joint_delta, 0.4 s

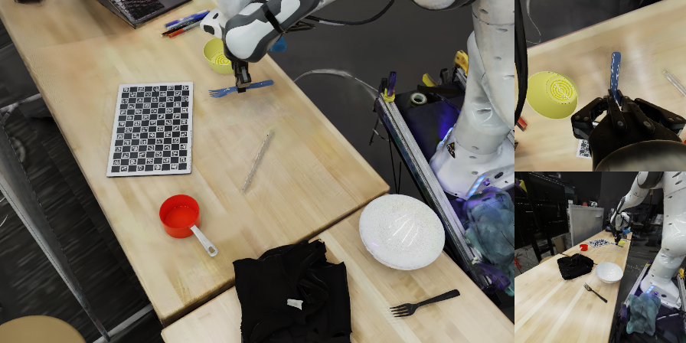R joints -9 24 -29 -121 17 141 -49, 456 -357 44, -1 -1 -100, 2 100 -1, 15. Camera 681 569 1030, -16 -55 -82, -96 28 0

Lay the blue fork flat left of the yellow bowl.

R469551528536535511453485
